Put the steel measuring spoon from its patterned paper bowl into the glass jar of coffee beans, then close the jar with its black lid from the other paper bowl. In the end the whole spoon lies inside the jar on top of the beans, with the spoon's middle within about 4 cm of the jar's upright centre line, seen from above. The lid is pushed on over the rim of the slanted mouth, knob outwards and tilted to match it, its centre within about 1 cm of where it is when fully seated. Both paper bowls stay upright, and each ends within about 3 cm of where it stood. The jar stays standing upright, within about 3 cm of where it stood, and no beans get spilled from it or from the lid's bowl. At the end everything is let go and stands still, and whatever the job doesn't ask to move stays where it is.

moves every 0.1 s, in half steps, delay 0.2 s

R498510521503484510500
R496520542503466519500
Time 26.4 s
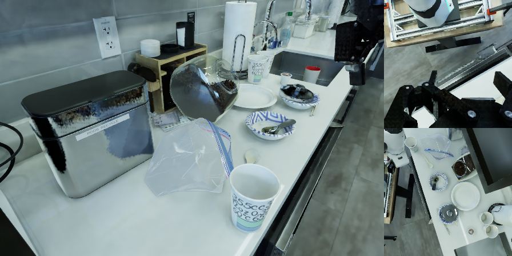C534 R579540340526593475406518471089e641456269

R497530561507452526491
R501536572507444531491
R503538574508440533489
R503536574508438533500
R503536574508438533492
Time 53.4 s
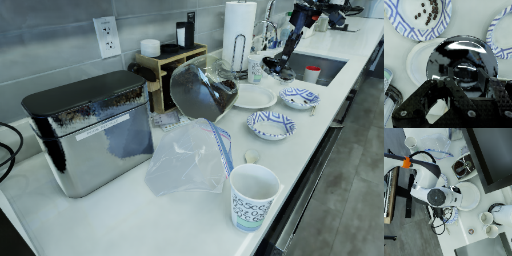C534 R568560431478597513452500412042e620455318

R377464410518506535490
R382472423517506533490
R387480437515504528490
R411496469510504519490
R430508498506502511490
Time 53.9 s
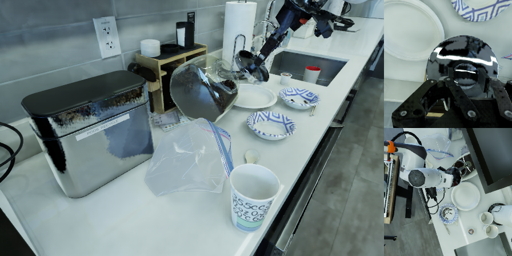C534 R544554416457587525450500413042e625452309

R458512513
R477512521
R483510521
R484504519
R484502519
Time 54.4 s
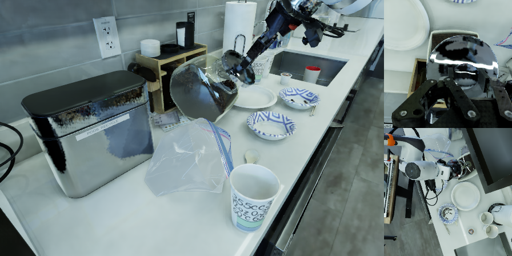C534 R537555413453584527449499414042e624452308

R484502519
R484502517
R488504514
R492504510
R498502506
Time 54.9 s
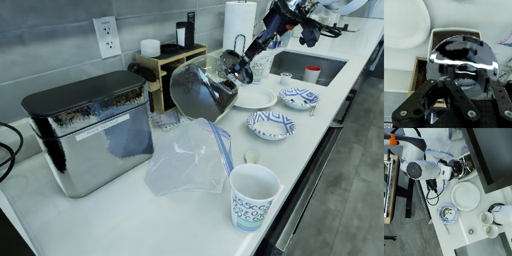C534 R535555415453584527449500414042e622453309

hold
R503498499
R503496497
R502496494
R502496494
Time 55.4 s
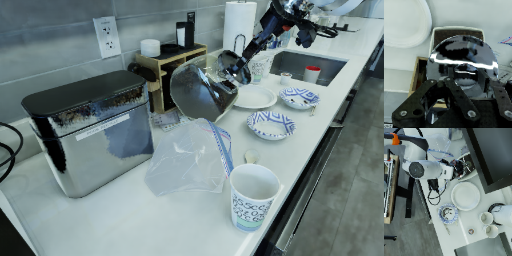C534 R535556416454584528449500414042e621453310

R502496494
R502496494
R502496494
R502496494
R494504498
R488512504
R482520508
R477528514
R475532520
R473534524
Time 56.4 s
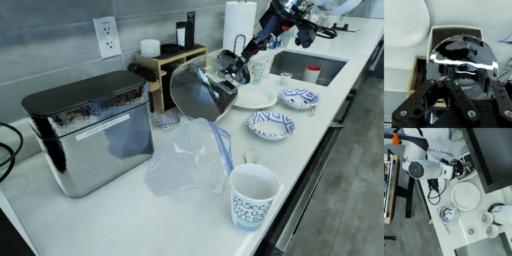C534 R534556415452584527450499414042e620453311

R478528523
R483526521504500501490
R486524518506500507490
R487526516507500509490
R487526516509500510490
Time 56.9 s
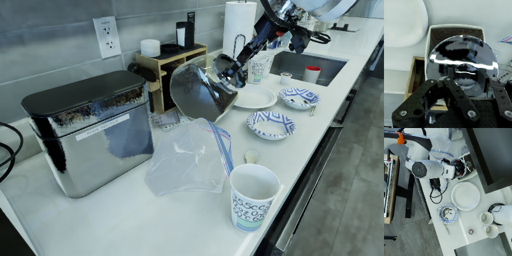C534 R531559417451583527450499414042e616454312

R487526516511502511490
R485526516510500513490
R486522514508500507490
R484516513
R482512512
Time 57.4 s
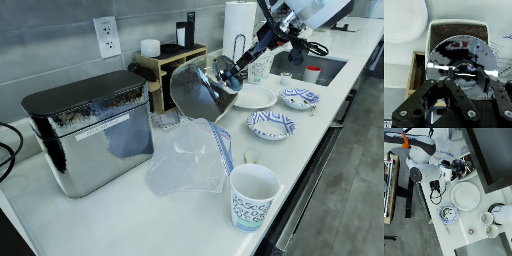C534 R531562418444576532449499414042e614455313

R483510510
R486510509
R487508510
R488508508
R489508506
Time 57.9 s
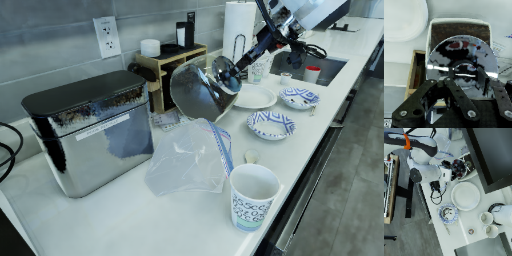C534 R530563419444576533449500414042e613455314

R491504505
R495502502
hold
hold
hold
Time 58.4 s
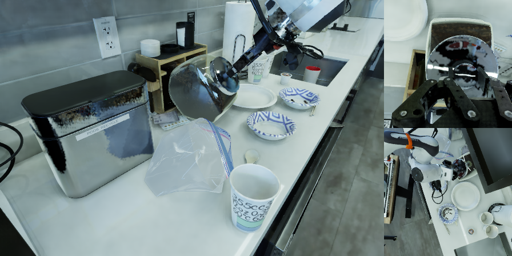C534 R529564419444576533449500414042e611456315

hold
R500502500
R500502500500500500525
R500502500500500500525
R500502500500500500525
R503502499500500500518
R507500499500500500509
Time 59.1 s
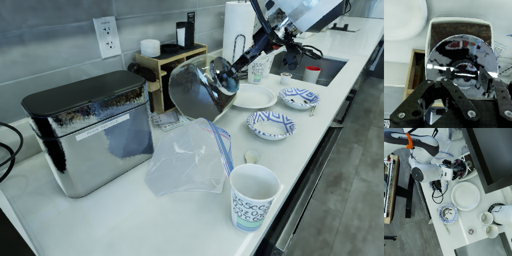C534 R528564419444576533449500414062e611456315

R509498499
R509496499
R507496499
R506496496
R504496495
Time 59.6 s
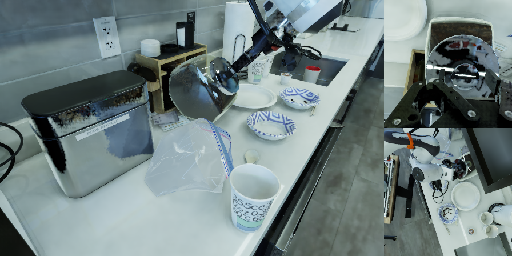C534 R528564420444576533449500414066e611456316

R504496495
R504496495
R519476484500500500505
R536458474500500500505
R551442464498500499508
R559432455
R564430448496500500509
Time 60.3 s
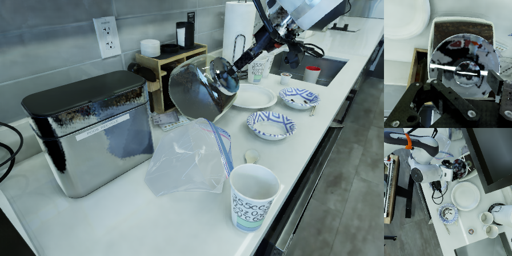C534 R531560420444576534449501414071e615455313

R564434442496500500505
R548456450
R530478458493500501500
R515498469494500500500
R504508478493500497500
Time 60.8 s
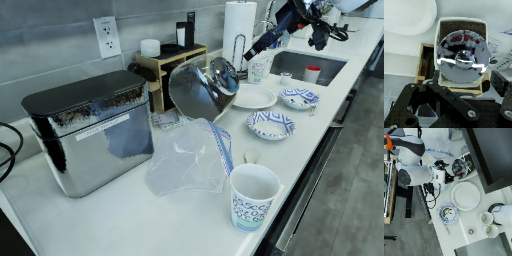C534 R540548415444575535449502414080e627452305

R502512484493498497500
R499510487494500498500
R499506491
R500502494
hold
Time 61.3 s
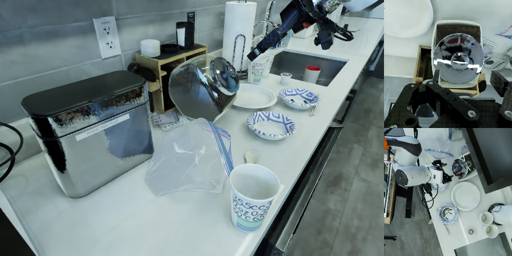C534 R541549412444576534449501414080e629451303

hold
hold
hold
hold
hold
hold
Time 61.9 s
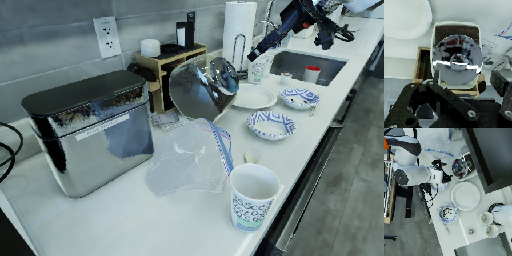C534 R541549412444576533449500414080e629451303

hold
hold
hold
hold
hold
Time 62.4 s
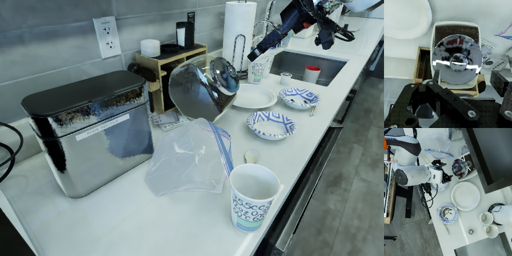C534 R541549412444576533449500414080e629451303

hold
hold
hold
hold
hold
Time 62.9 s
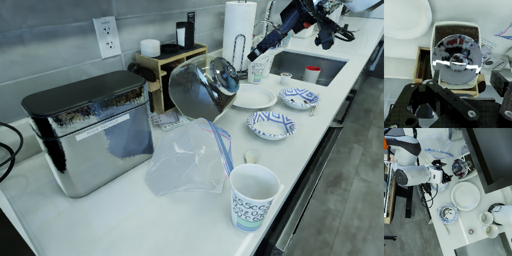C534 R541549412444576533449500414080e629451303

hold
hold
hold
hold
hold
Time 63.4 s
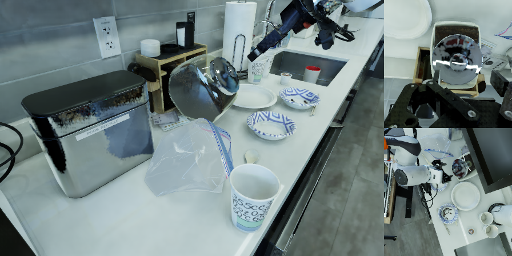C534 R541549412444576533449500414080e629451303

done
